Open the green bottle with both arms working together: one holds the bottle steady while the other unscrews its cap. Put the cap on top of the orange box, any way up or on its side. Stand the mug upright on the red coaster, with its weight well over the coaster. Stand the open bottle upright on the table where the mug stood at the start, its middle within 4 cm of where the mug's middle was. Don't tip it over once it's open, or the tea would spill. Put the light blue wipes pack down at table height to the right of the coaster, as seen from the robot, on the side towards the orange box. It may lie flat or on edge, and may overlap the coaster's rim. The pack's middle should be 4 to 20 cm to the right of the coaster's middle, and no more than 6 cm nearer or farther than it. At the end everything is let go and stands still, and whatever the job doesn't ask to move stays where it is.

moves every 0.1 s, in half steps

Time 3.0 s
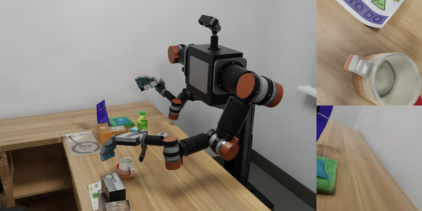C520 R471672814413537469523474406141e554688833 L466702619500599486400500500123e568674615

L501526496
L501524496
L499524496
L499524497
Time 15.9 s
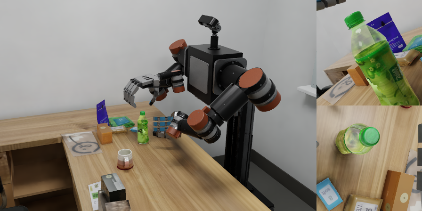C520 R480661709500600500600500500069e492657794 L496701706400500496496500600113e559657602

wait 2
L490500503
L479502505
R497510503500504500500 L476502506
R495518507500508500500e522524499 L476502506
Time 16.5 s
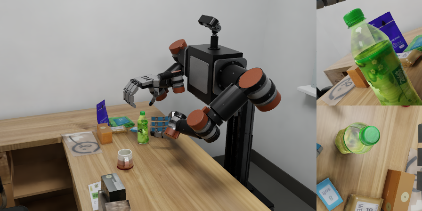C520 R479662710500600500600500497069e493658794 L492701707400499497497500600113e558658605

R495522509500510500500e525526501 L476502506
R497526508501510498500 L478504507
R497524508503510499500 L478504507
R495520507500508500500 L479502505
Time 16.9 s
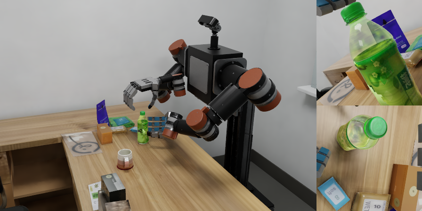C520 R478667711500600500599500490069e497662794 L487702708400499497497500600113e558658608

R497512503 L486500503
R499514504500504500500 L487500502501500498495
R499516504500506500500 L485500501501500498495
R499516504 L485500501
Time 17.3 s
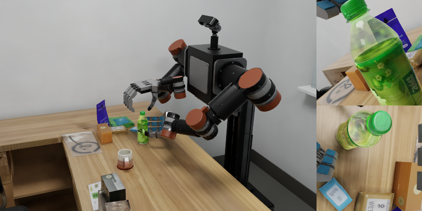C520 R478670712500600500599500487069e498663794 L484702708400500497497500600109e557658611

R499514502 L487500502
R499514502 L487500502
R500514500 L487500500
R500512500 L489500500
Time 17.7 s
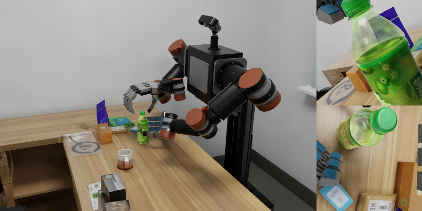C520 R478673712500600500599500486069e498664795 L481702708400500497497500600109e557657613

R500510500 L494500504500500500474
R500510500 L498500506500500500474
R500508500 L500500506500500500505
R500508500 L500500506
